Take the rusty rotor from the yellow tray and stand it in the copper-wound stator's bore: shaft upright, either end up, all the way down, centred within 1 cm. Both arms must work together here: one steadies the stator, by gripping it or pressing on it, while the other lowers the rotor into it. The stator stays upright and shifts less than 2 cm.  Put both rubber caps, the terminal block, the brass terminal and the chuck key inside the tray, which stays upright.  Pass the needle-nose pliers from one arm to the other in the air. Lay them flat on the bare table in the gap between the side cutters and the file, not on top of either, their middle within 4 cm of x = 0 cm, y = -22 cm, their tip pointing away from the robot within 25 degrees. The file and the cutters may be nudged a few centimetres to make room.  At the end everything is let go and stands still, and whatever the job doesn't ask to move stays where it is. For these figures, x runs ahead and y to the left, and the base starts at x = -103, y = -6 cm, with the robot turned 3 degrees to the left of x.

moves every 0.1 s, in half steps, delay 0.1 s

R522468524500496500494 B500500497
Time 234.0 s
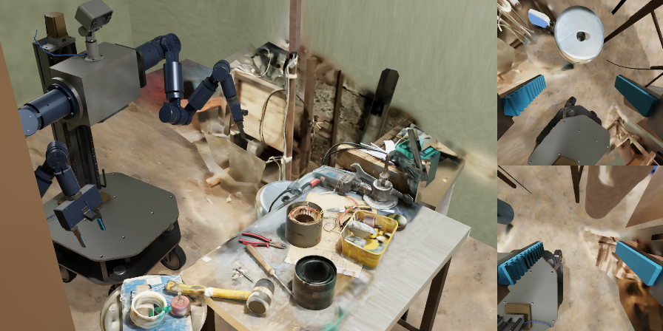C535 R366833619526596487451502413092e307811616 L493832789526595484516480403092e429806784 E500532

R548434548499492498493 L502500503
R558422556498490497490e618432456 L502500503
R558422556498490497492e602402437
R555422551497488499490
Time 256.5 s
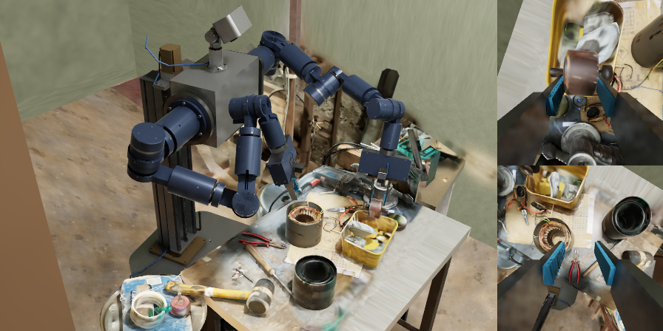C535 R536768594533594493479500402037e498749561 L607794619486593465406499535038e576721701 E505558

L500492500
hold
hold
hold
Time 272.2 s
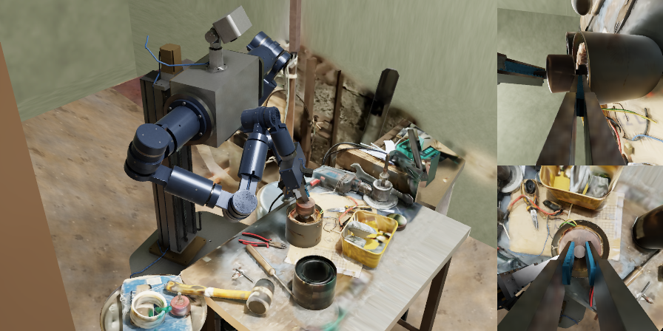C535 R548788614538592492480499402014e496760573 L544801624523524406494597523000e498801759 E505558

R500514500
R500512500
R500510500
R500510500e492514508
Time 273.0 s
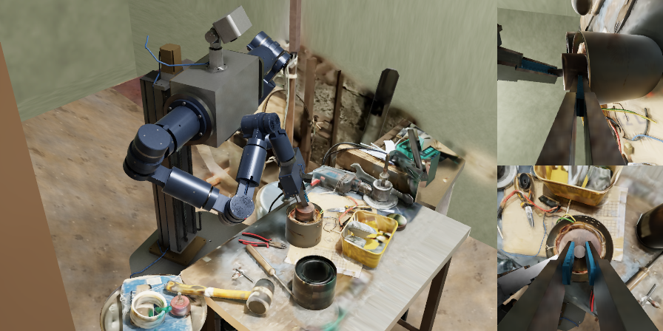C535 R548793614538592492480500402014e494764573 L545801624523523406494597523000e495800758 E505558

R500506500
R500506500
R500506500
R500506500 Le484494492
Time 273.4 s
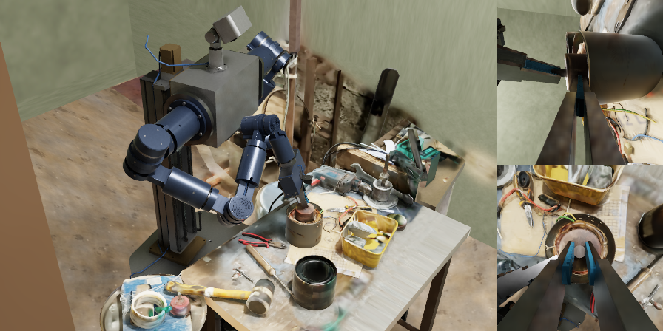C535 R548794614538592492480500402014e493764573 L545801624523523406494597523000e495800757 E505558

R500504500 Le481494491
R500504500
R500504500
R500506500
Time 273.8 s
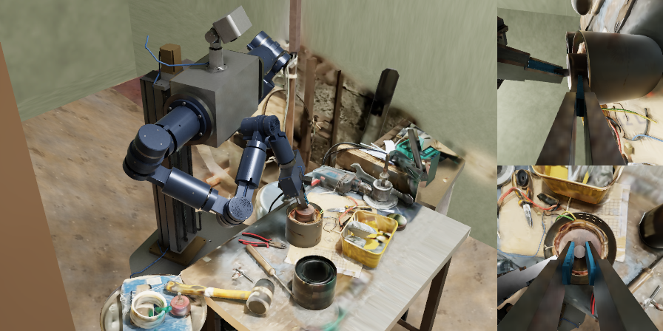C535 R548795614538592492480500402014e493765573 L545801624523523406494597523000e493800757 E505558

R500506500
R500504500
R500504500 Le486494493
R500504500 Le484494492
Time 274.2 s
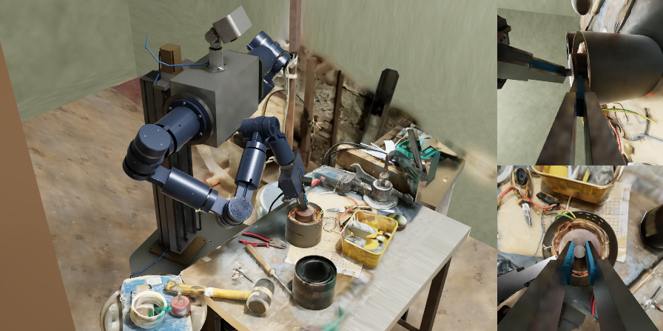C535 R548796614538592492480500402014e492766573 L545801624523523406494597523000e493799757 E505558

R498504501
Re496508506
hold
hold
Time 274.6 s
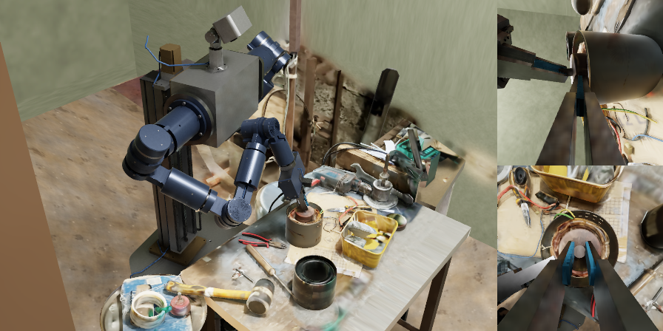C535 R548796614538592492480500402014e492766573 L545801624523523406495597523000e491799756 E505558

hold
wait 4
R502506499
R502510499
R500514500
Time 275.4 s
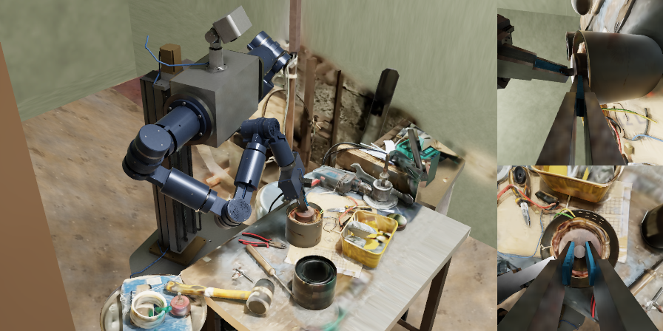C535 R548797614538592492480500402014e491767573 L545801624523523406495597523000e491799756 E505558

R500516500
R500516500
R499516498
R500512500
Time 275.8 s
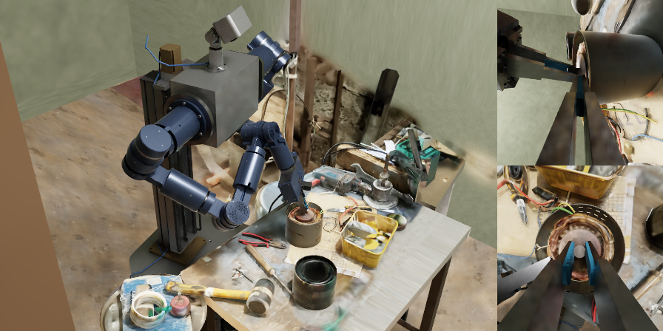C535 R548801614538592492480500402014e490769573 L545801624523523406495597523000e491799756 E505558

R500512500
R500512500
R500512500
R502512499
